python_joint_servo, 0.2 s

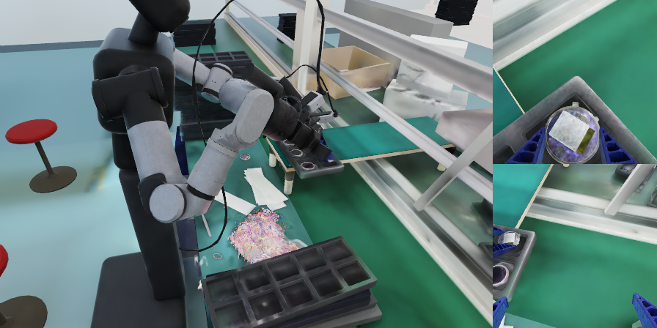R joints -19 -47 -27 -133 -59 91 -82, 441 -313 346, 79 22 -57, 28 -96 2, 103. L joints -70 9 -39 -60 31 55 72, 572 -132 181, 59 -44 -68, -60 -80 0, 44. Camera 94 -951 787, 18 80 -58, 97 -22 0
right.servo_j([-0.324, -0.814, -0.480, -2.313, -1.035, 1.585, -1.436])
right.gripper.move(0.103)
left.servo_j([-1.214, 0.150, -0.681, -1.055, 0.540, 0.961, 1.254])
left.gripper.move(0.044)

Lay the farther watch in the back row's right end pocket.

left.servo_j([-1.228, 0.138, -0.695, -1.000, 0.549, 0.925, 1.261])
left.gripper.move(0.000)
